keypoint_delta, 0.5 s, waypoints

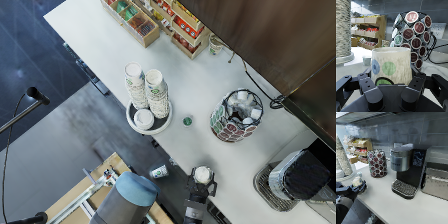R 145 1154 69, 24 0 97, 96 -16 -24, 69. Camera 1240, -1 96 28, 100 1 0

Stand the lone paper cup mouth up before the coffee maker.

R500452500526543493476457506
